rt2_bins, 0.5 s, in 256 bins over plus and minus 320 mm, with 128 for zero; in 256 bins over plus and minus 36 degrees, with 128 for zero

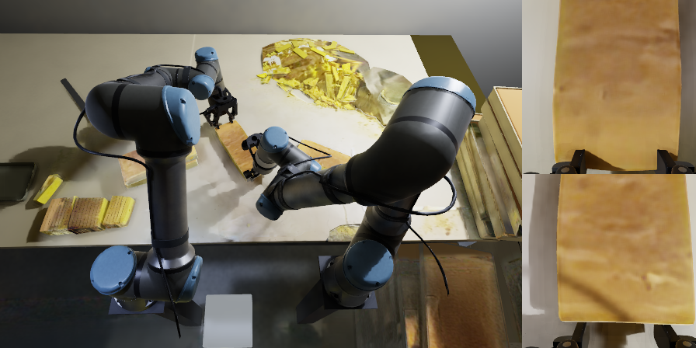R 383 -49 22, 22 13 -97, 50 -86 -1, 58. L 615 85 24, -22 -13 -97, -50 86 -1, 58. Camera -187 -28 988, 51 -3 -86, -2 -100 2

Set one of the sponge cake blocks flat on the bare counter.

0 126 127 128 128 128 128 85 130 129 128 128 128 128 87
